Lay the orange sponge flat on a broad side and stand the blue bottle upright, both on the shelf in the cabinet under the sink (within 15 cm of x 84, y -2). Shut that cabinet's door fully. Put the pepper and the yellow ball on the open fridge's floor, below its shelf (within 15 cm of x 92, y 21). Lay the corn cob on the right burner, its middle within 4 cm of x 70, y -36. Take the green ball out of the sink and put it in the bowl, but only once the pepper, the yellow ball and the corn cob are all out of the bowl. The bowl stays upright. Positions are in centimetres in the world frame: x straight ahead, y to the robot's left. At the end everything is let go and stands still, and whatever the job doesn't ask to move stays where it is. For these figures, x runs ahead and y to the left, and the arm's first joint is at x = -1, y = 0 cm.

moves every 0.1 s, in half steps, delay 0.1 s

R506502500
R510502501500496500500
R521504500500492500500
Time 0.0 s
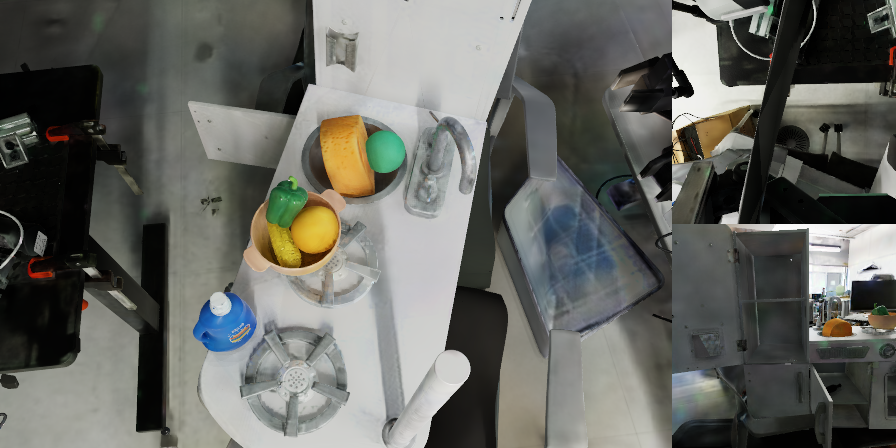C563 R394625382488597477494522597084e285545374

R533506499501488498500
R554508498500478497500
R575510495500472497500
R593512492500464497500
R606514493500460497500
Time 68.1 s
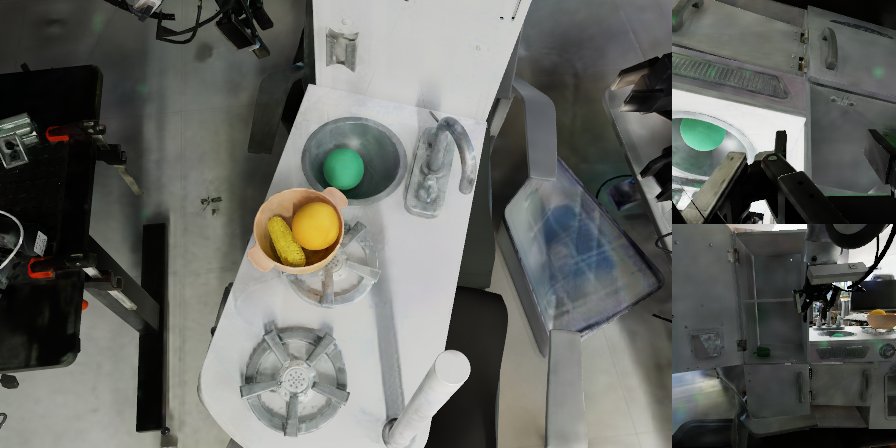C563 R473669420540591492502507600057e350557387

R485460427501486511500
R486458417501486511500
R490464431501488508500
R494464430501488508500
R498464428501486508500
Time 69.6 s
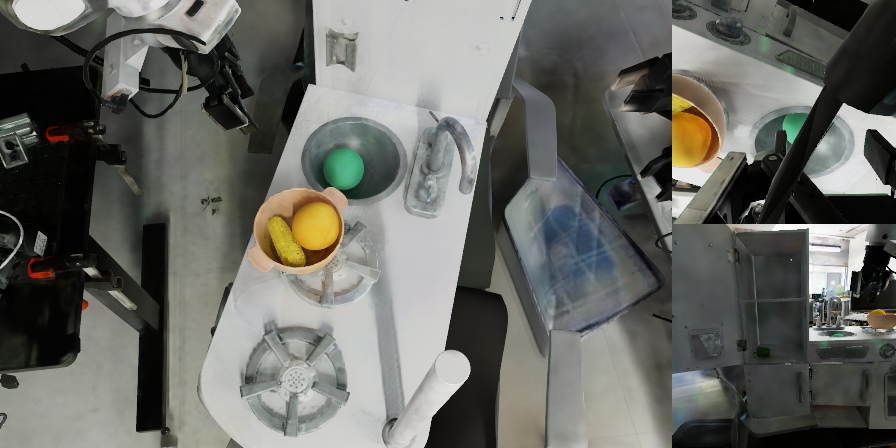C563 R471659377533594499485506599057e343551372

R542476431507488498506
R548478431507488498506
R554482420507488498505
R554486433507490498500
R557488430507488498500
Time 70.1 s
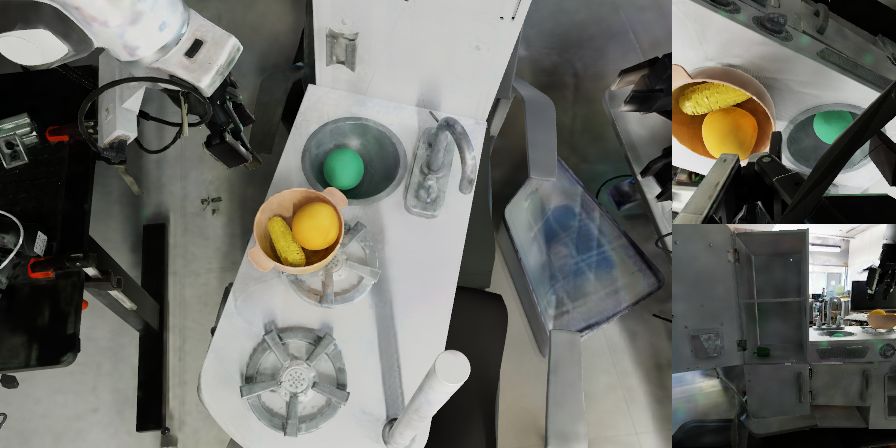C563 R474657362534594502481505598063e343552368

R558490434510488498500
R557488436510488498500
R556488443508490496500
R554488451508490496500
R549490463508490496500
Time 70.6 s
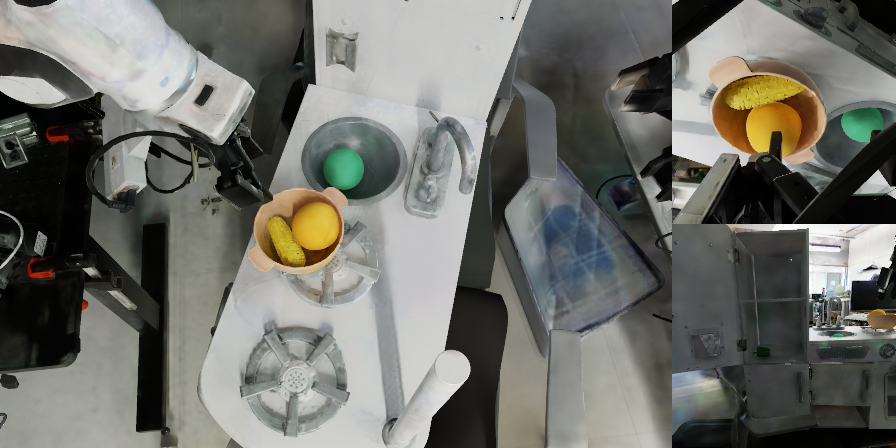C563 R477657351535594505477503597063e346554364

R547490469507490498500
R544488472507492498500
R542488475507492498500
R541488480507494498500
R539488478508494496500
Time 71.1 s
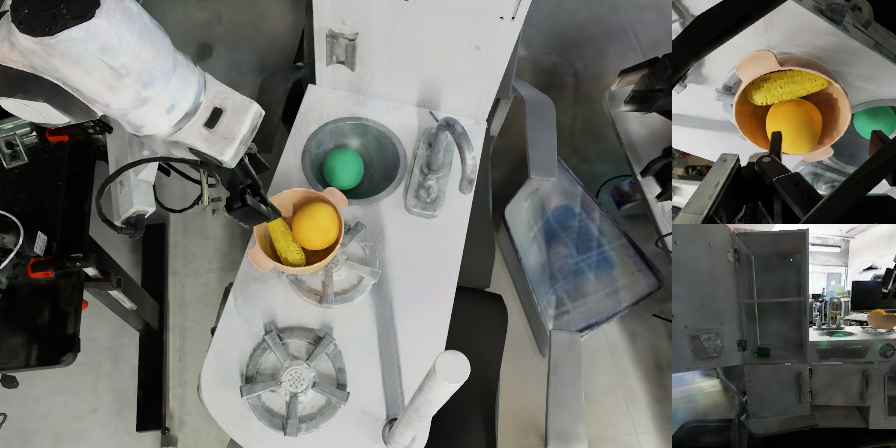C563 R480657346534594506475503597063e348555361

R539488478508494496500
R537488478507494495500
R535488483505494497500
R535488490505494497500
R534488494507494498500
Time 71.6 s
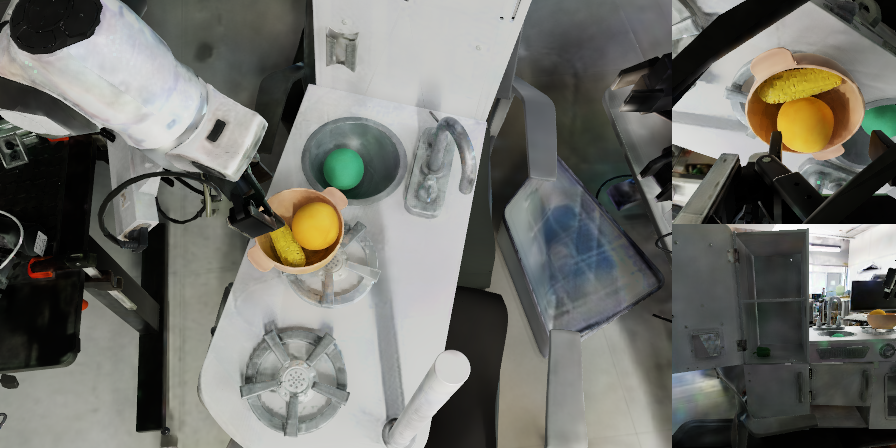C563 R481657343535593507474502597063e349556360

R532490496507494498500
R531490495507496498500
R531490495505496497500
R531488492505496497500
R525486492
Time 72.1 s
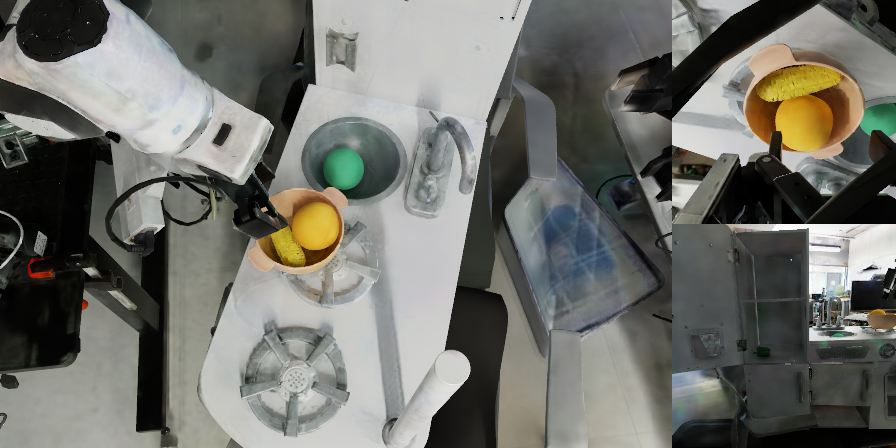C563 R482657343535593510473500596063e350557359

R519486496
R511488499
R504492501
R497496503
R496500502
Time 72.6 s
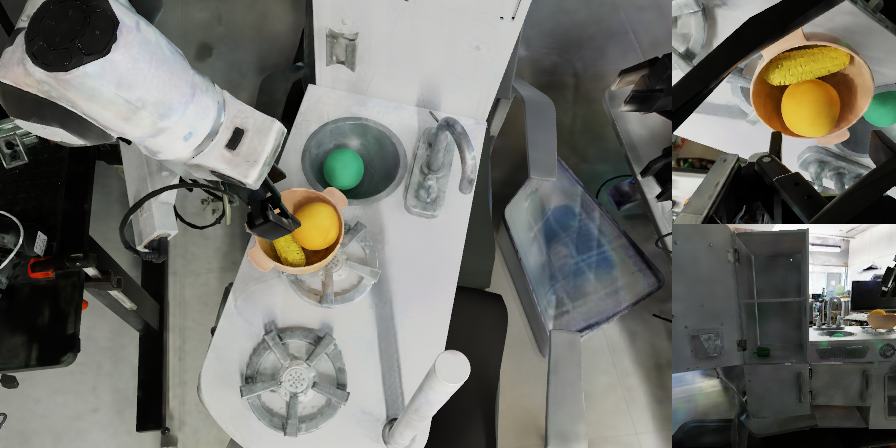C563 R486655342536593511472499596063e352558358

R494502500
R494502500
R494502500
R494502500
R494502500
R494502500
R494502500
R496500499
R496498499
R497498500
R498496499
R508520499498492499505
R518542500498484499505
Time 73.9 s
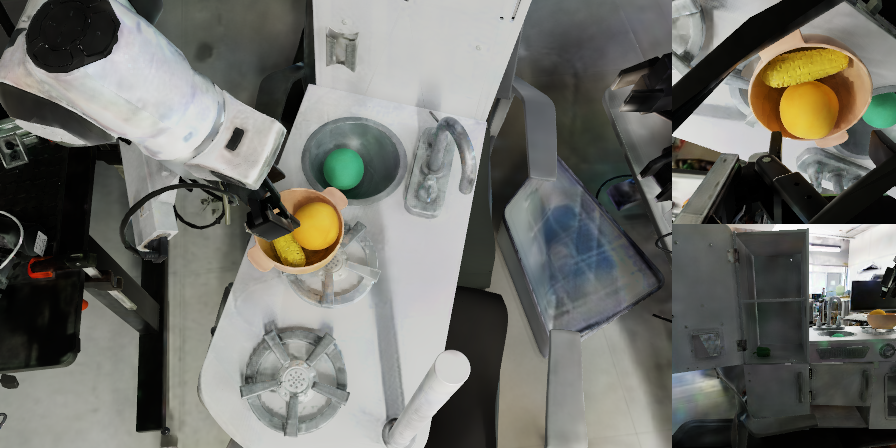C563 R485656343535593511472499596063e352559358

R527564502498480499500
R536576501498480499500
R544572501500484497500
R550560500501488496500
R551546499501494493500
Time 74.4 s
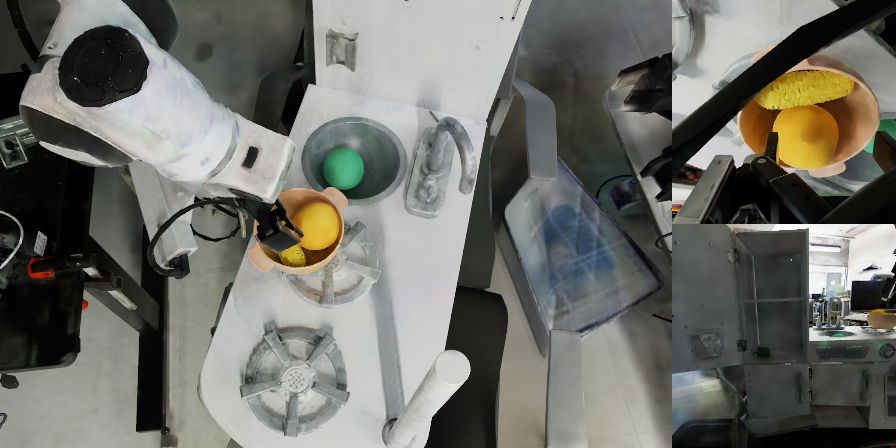C563 R485667344531594514462499592068e356562357

R548534499501496493500
R544526498501498493500
R540520500501498493500
R538518498501498493500
R538518498501498493500
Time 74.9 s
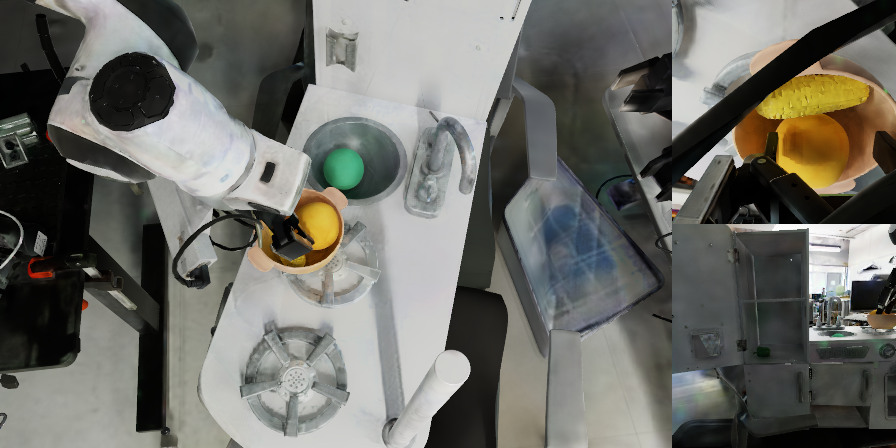C563 R488672345532594515461499592068e360566355

R537518497501498493500
R534514497500498494500
R532510496500498494500
R528502495500498494460
R525496495500498494460
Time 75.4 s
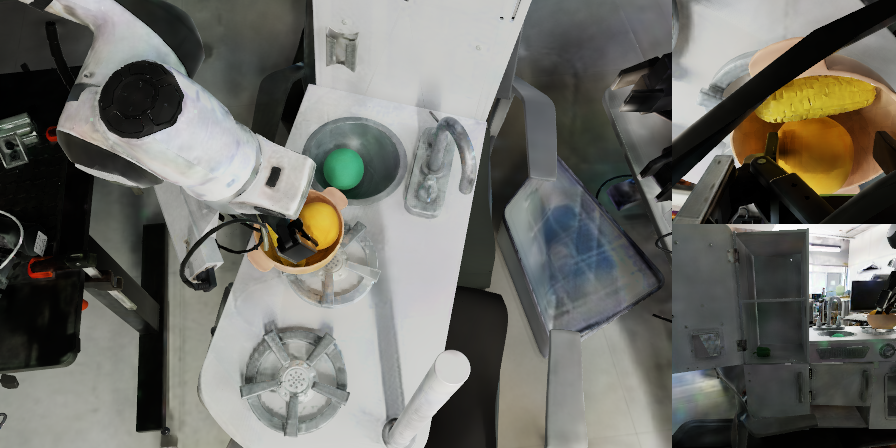C563 R489674345532594515461499592067e361567355

R525496495500498494460
R524498497500498494460
R522500495500498494460
R522500495500498494460
R522500495500498494460
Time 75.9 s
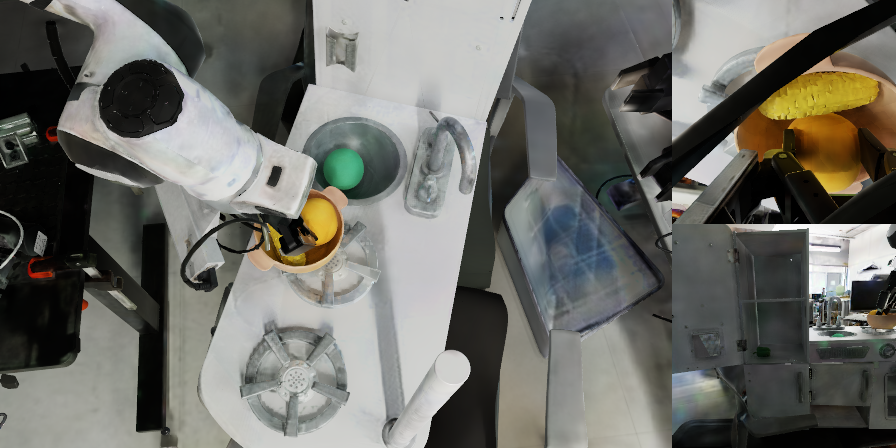C563 R489674345532594515460499592046e362567355

R522500495500498494460
R521502497
R517504496
R513504498
R507504498
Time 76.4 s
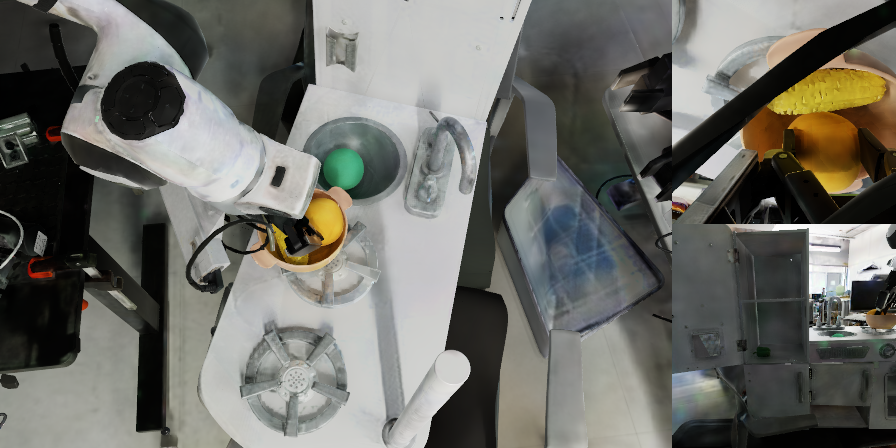C563 R492674344534593515460500592046e362568354

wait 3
R497498500
R497498500
R496498499
R496498499
R496498499
R496498499
R496498499
R493484499
R491470498
R487440497
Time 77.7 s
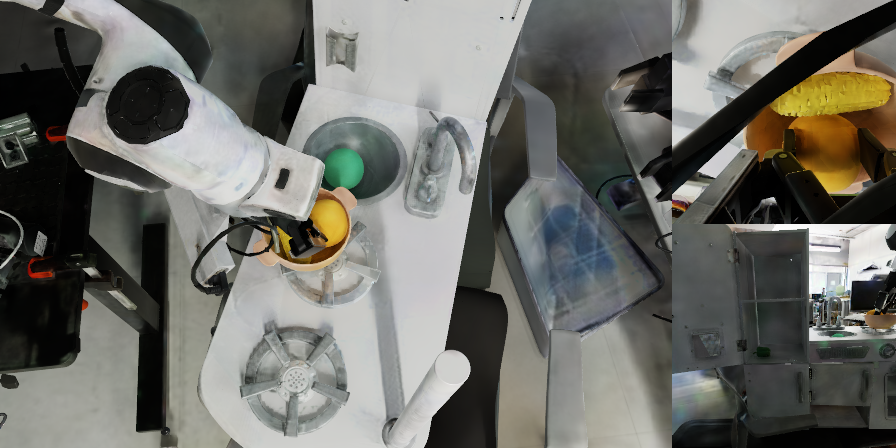C563 R493673344535593515460501591045e362568354

R478416495
R463416522499504504490
R450426547499508507490
R444448563499510507490
R439476582498512509490
